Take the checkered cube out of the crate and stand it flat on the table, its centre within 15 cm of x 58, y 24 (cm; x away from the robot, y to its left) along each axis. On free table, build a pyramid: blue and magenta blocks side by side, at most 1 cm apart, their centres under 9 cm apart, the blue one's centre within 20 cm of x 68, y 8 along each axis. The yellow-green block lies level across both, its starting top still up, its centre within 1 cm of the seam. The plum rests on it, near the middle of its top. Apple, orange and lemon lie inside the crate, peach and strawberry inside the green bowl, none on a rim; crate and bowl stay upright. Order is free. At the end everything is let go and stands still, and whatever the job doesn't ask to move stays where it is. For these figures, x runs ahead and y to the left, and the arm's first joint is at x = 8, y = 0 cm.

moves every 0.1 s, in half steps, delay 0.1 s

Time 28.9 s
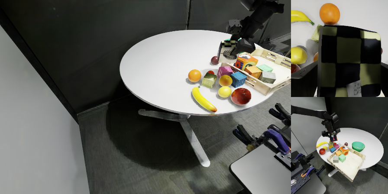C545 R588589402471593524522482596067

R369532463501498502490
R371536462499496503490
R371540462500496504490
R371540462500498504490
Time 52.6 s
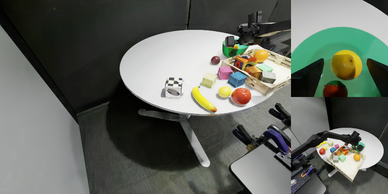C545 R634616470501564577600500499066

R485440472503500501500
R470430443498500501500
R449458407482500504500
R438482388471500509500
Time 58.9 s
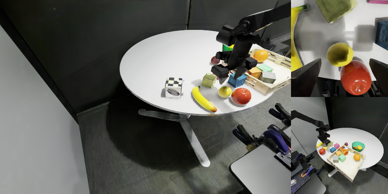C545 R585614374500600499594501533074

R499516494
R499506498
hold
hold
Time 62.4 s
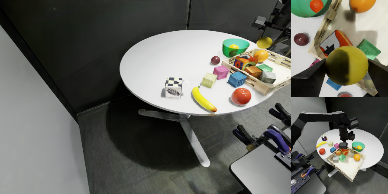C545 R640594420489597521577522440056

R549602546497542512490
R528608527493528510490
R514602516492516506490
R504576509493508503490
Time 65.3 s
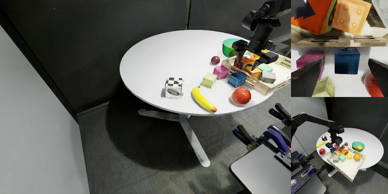C545 R610612396498600500540501408071

R477534484
R492516497
R497508497
hold
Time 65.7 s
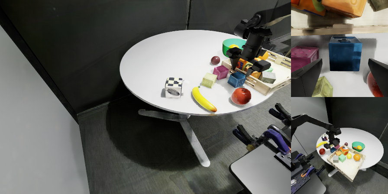C545 R607616394499600499539500408071

hold
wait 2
R502514499
R501528502
R501542502
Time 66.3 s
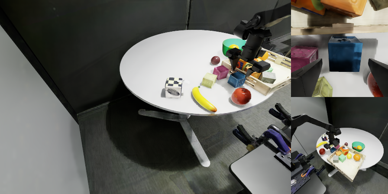C545 R607618394499600500539500408071

R501546502
R498538501
R500528500
R500514500500500500460
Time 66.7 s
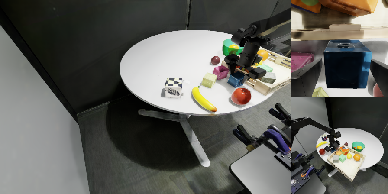C545 R607626394499600499539500408071

R501504502500500500460
R500500500500500500460
R500500500500500500460
R499502498500500500460
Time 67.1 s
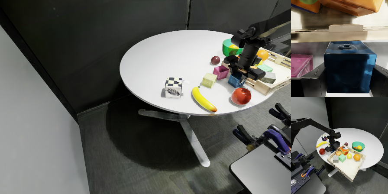C545 R607627394499600500539500408041

R500500500500500500460
R500480500
R500460500
R494444501502478499490
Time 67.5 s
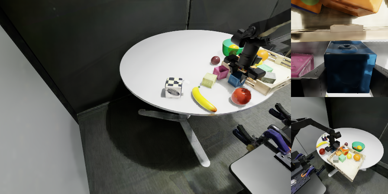C545 R607623394499600499539500408041

R486440504502454499490
R481456506501432497490
R481474506501422497490
R480488509501418497490
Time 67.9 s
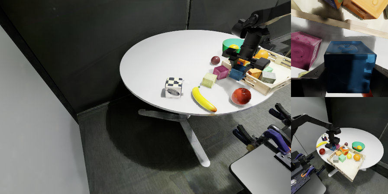C545 R605615395499600499567500426041

R478494510501418497490
R477500508501418497490
R476504509501418497490
R479512507499420498490
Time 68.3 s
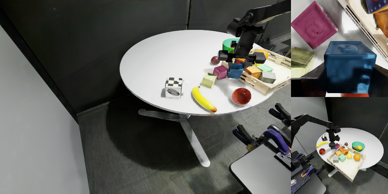C545 R601614396499600499597500475041

R484514507502422499490
R487524506502438499490
R491532504500454500490
R495536502499476498490
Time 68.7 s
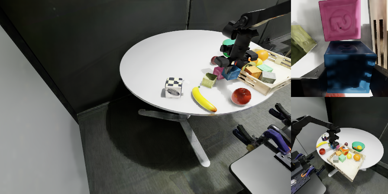C545 R598618398500600500597501523041

R498536501500492500490
R498520501
R497508499
hold
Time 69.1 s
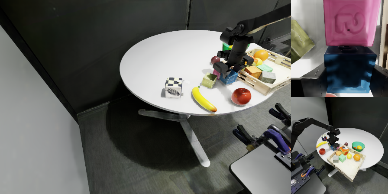C545 R598624398500600499595501530041

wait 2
R501506502
R501516502
R498518501
R500516500
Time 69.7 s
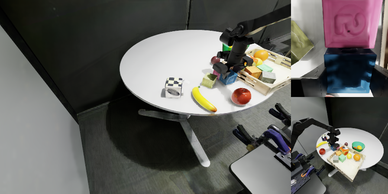C545 R598626398499600499595501530041

R500508500500500500528
R500504500500502500528
R499502498499500498527
R500500500500500500507
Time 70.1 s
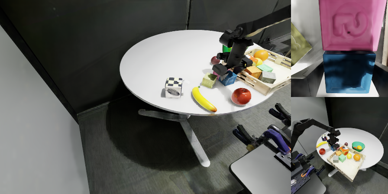C545 R598627398500600499596501529071

hold
hold
hold
hold
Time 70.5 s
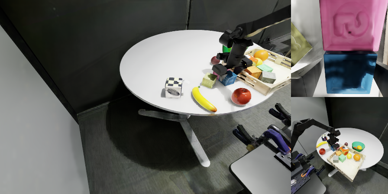C545 R598627398499600499596501529069

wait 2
R499486498
R499470498
R492436497
R485410496500498500500
R456428491503472503500
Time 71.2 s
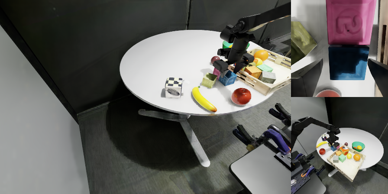C545 R596616398499600500595501530069

R432458491509448505500
R421486490511436506500
R424494493512436508500
R437508496511446506505
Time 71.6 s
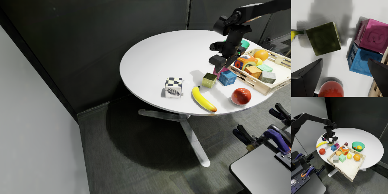C545 R582611396494600504577502564069

R446520496509456505505
R466526498505474502500
R483528501503488501500
R494518501
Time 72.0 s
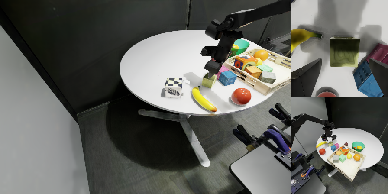C545 R575614396490599507562500579073

R497506499
hold
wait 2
R496516502
R495530504498502501500
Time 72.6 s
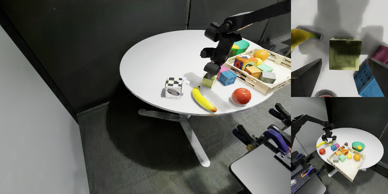C545 R575616396490599507561500579073

R495544504
R495548504
R495538504
R497530503
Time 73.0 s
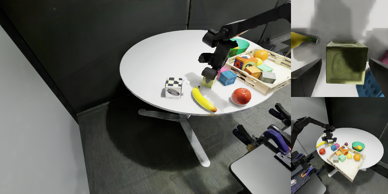C545 R574625397490599506562501578073

R498516501500500500460
R499508498500500500460
R502502499500500500460
R502500499499500498460
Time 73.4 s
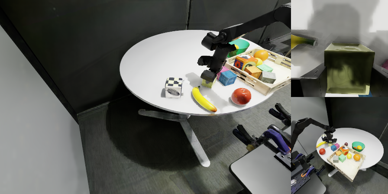C545 R573627397490599507562501579042

R502502499499500498460
R500502500500500500460
R500500500500500500460
hold
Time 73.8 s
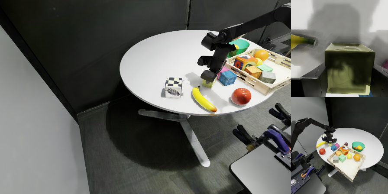C545 R573627397490599506562501579041

hold
R500482500
R500464500
R507424501500512500490
R515394504501522502490
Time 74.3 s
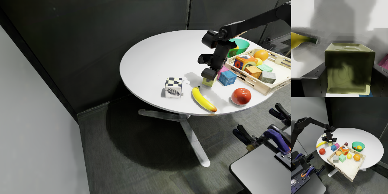C545 R574620397490599506563501577041

R538398511501544502490
R559416519498560501490
R577452529498566501490
R587474533499562503490
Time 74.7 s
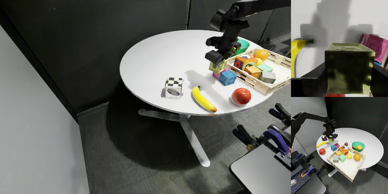C545 R582604400493599509584501554041

R572512529501542502490
R552536522500524500490
R525542511500508500490
R506536504
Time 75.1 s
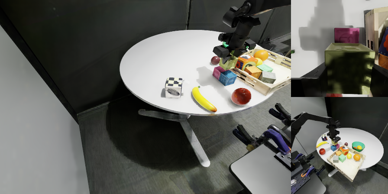C545 R596608405496599510596501529041

R500518500
R497506499
hold
hold
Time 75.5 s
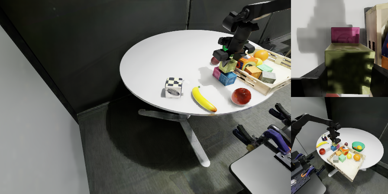C545 R595610405496599510596501529041

hold
R501506502
R500516500
R500518500
R500516500
R500508500499500498534
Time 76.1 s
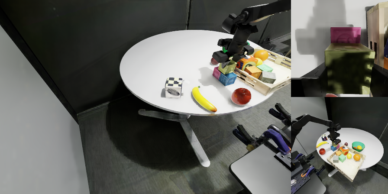C545 R595613405495599511596501529041

R500502500499500498534
R500500500500500500532
R500502500500500500511
R501502497
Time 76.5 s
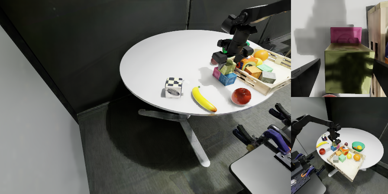C545 R595613405496599510596501530076

hold
hold
hold
hold
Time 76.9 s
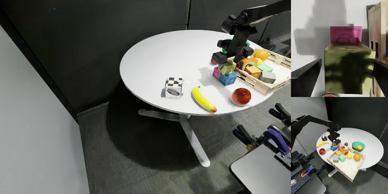C545 R595614405496599510596501530074

R499480498
R501460497
R505434472
R508418441
R511448398500502500505
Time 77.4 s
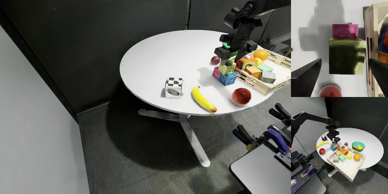C545 R596604402496599510595501530074

R513486369498504501505
R512516358498506501509
R515526359500506500506
R509546386500506500506
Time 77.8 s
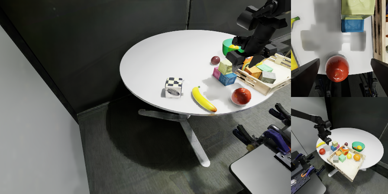C545 R598600376496599510596501527081

R508562411
R503556454
R502544486
R500520500
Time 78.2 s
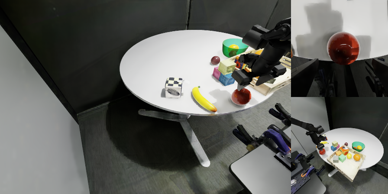C545 R599610361496599510597501525083

R502508499
hold
hold
R499516503
R498532505
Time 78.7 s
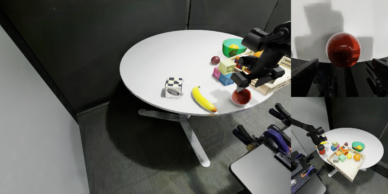C545 R599613361496599511597501525083

R497548508
R497552508
R498542505
R499532503
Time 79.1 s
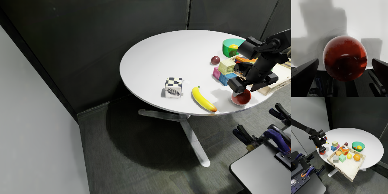C545 R598622362496599511597501525083

R501516502501500502460
R500506500501500502460
R500502500500500500460
R500500500500500500460
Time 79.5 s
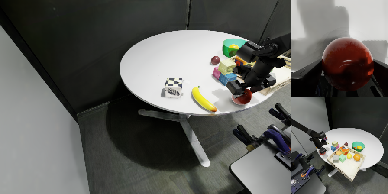C545 R599624363496599511597501525067

R501500502500500500460
R500500500500500500460
R500480500
R502462499
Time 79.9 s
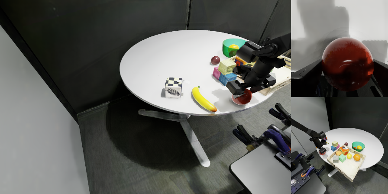C545 R599624363496599511597501525067

R527434516
R551414530
R581420553502502499490
R602440564
